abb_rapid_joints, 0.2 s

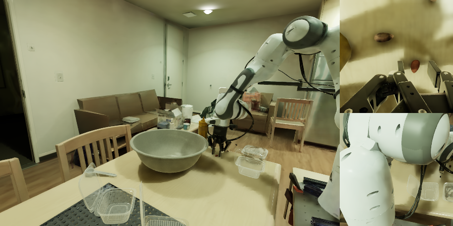R joints -31 26 11 -130 6 154 -105, 501 -158 17, 2 12 -99, -99 17 0, 39. Camera 229 747 463, 54 -81 -23, -83 -56 2
MoveAbsJ [-31.1,25.5,11.4,-130.2,5.7,153.8,-105.1], vmax, fine, tool0;
g_MoveTo 39.1;

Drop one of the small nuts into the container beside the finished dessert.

MoveAbsJ [-31.0,25.7,11.3,-130.1,5.6,153.9,-105.0], vmax, fine, tool0;
g_MoveTo 35.0;
